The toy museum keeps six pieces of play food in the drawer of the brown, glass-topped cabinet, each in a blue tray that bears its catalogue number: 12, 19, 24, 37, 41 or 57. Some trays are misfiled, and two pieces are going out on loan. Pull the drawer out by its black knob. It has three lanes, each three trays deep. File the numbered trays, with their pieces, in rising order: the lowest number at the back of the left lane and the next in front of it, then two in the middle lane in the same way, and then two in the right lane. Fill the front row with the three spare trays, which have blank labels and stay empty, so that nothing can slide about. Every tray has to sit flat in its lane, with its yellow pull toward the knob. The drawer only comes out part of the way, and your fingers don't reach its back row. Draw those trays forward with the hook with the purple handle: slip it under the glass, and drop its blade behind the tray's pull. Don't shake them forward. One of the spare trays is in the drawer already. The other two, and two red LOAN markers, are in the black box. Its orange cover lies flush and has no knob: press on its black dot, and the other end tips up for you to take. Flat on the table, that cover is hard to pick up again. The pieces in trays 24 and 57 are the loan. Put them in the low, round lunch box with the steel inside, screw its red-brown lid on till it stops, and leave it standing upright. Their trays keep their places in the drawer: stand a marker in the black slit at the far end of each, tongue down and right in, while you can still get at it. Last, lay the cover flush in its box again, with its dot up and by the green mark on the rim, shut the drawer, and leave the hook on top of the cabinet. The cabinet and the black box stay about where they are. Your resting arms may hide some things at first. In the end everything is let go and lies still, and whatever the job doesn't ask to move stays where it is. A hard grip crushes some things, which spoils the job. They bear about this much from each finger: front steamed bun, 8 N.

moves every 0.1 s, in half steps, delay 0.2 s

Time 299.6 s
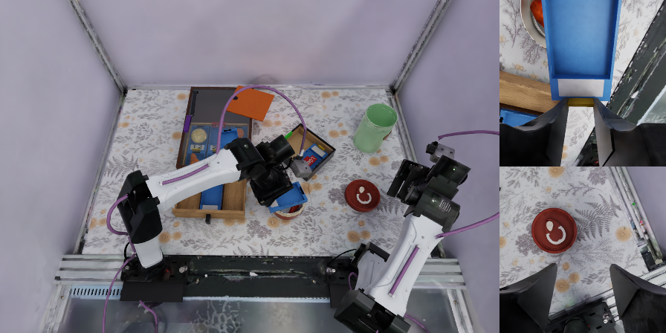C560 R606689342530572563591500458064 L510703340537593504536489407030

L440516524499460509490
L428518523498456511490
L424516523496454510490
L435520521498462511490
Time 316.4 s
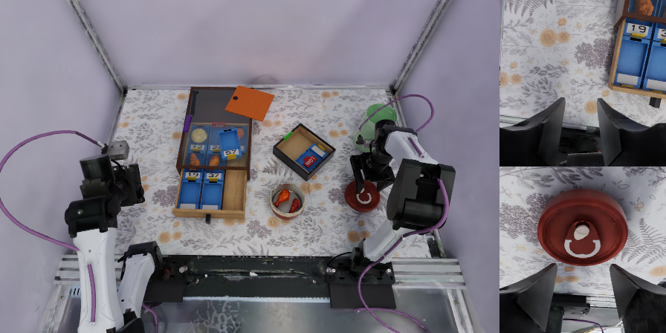C560 R594727360499600501599501511064 L418687343492572568599500512039

R498498492496496500500 L502500520506504499500
R500498493 L500496514
L499498509
hold
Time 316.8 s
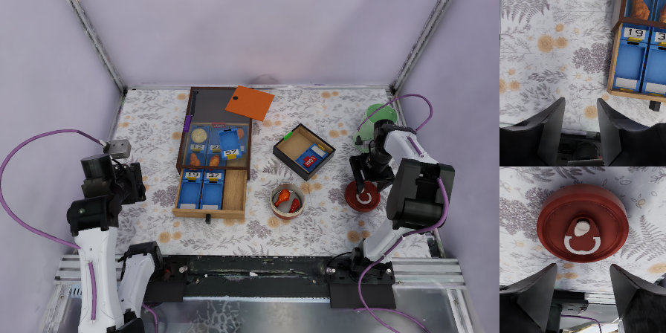C560 R594727359499600499599501513064 L419688345494571571600500509039

hold
L499502497
L499502497
L499502497
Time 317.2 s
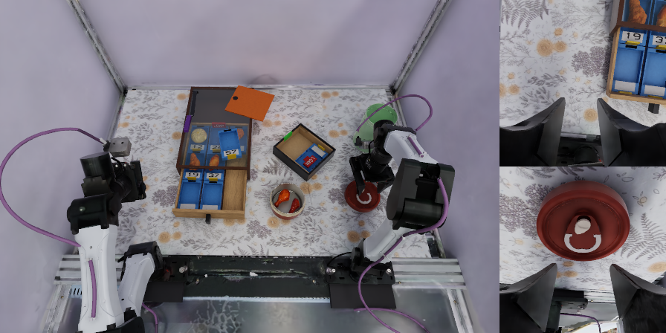C560 R594727359499600498599501513064 L419688346494570571600499508039

L499502497
L499502497
L499502497
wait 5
L499502497
hold
R500514504500508500500
R497526508500514500500
R498526506500512500500
R496534502497514501500
R497536498497512501500
R495540492496512500500
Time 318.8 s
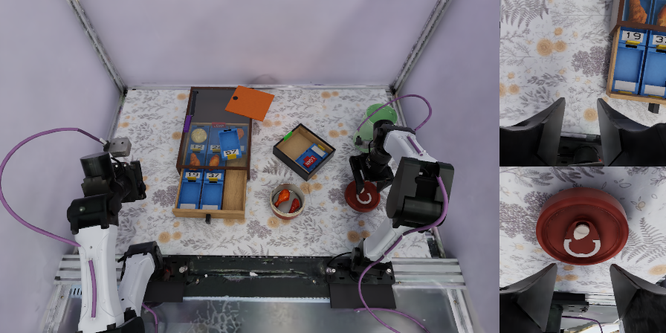C560 R594728360499600499599501511064 L419688346495570571600499508039

R496540488494510501500
R495538485494508501500
R495536485494508501500
R495536485494506501500
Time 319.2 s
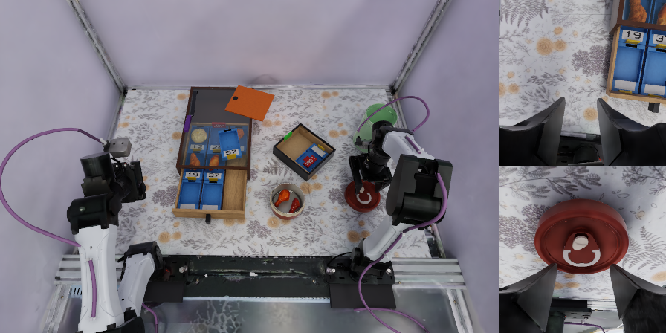C560 R594731362500600500600500509064 L419688346495570571600499508039

R496536483493506500500
R496530483492506502500
R495524482493506500500
R495520482494506501500
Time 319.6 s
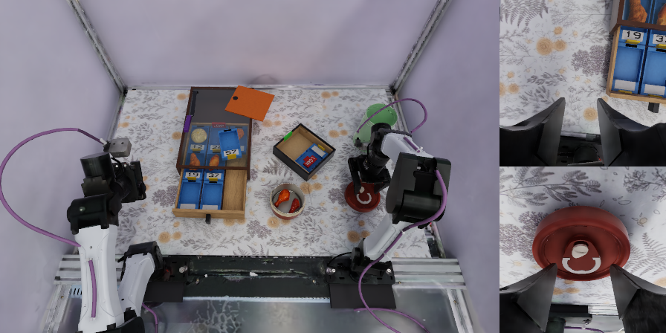C560 R594734362500600501600500508064 L419688346495570571600499508039

R496518481494506501500
R496518481493506500500
R496516481493506500500
R496512483494504501500
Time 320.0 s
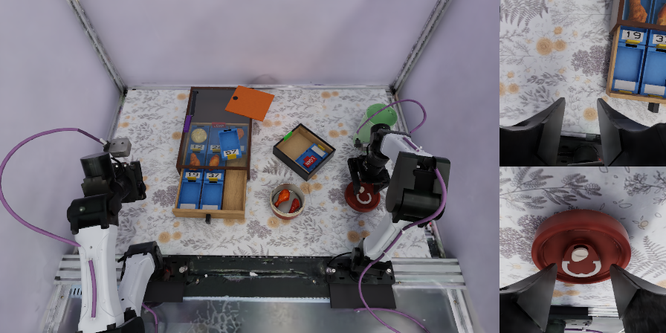C560 R594735362500600501600500508064 L419688346495570571600499508039

R497510489
R499506494
hold
hold
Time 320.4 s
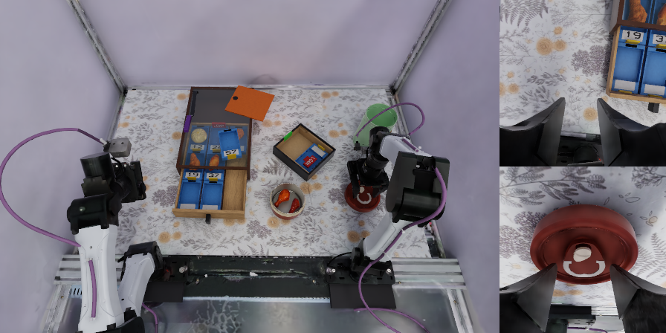C560 R593736360499600498600501506064 L419688346495570571600499508039

hold
hold
R500500500500500500460
R501500498500500500460
R500500500500500500460
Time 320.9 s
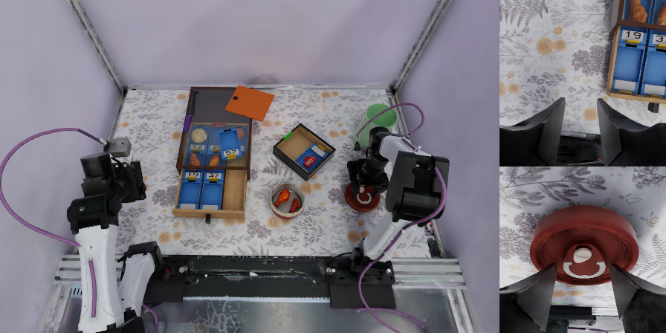C560 R593737360499600498600501505059 L419688346495570571600499508039

R500498500499500502460
R500500500500500500460
R500500500500500500460
hold
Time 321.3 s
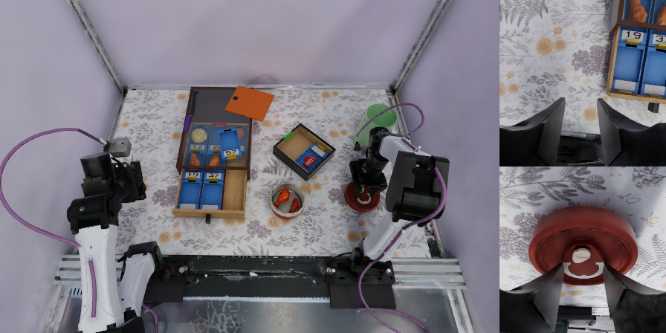C560 R593737360499600498600501505048 L419688346495570571600499508039

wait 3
R500482500
R500464500
R499428502
R500392504
R480382509506484499490
R458388502508472498490
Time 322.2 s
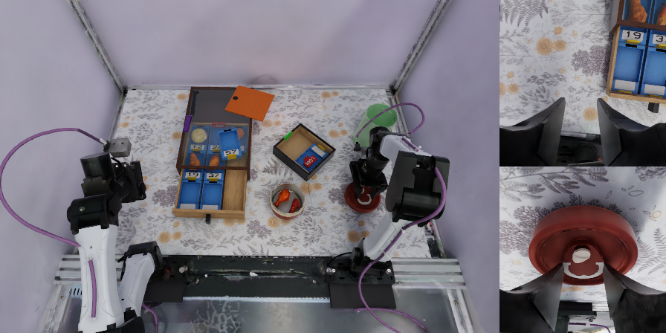C560 R593734359499600496600501505048 L419688346495570571600499508039

R435420487506458499490
R427446480504450498490
R431460485507446497490
R433468486507446497490
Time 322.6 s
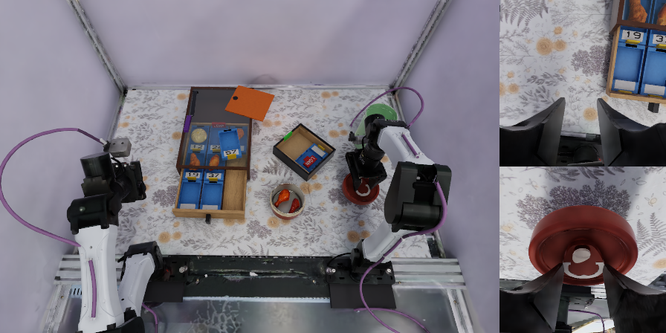C560 R586722360500600499598500518048 L419688346495570571600499508039

R435474483507446497490
R437476484507446497490
R437478484507446497490
R438476487509446496490
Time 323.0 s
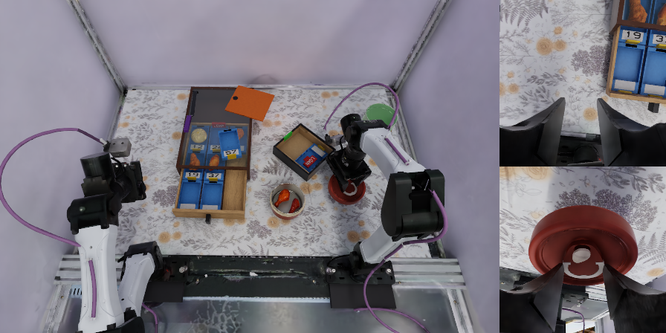C560 R574719359500600501590499543048 L419688346495570571600499508039

R438476487511446497490
R438476487510446499490
R438476489510446499490
R436476493512446500490
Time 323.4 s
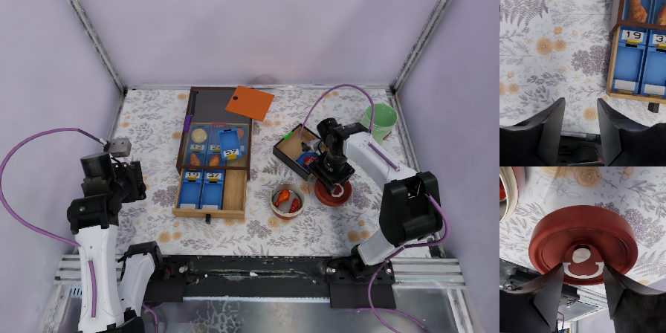C560 R562718357500600504576498565048 L419688346495570571600499508039

R434474496512446500490
R433472501512446503490
R431468504514446504490
R427466511515444507490
